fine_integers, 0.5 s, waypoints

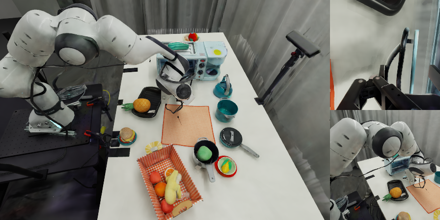R 686 92 52, 14 72 -68, 15 66 74, 72. Camera 463 -626 793, 12 60 -79, 98 -20 -1
68591,9245,5178,3006,28030,12315,7216

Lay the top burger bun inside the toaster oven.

64042,883,12901,5960,29788,10516,7165
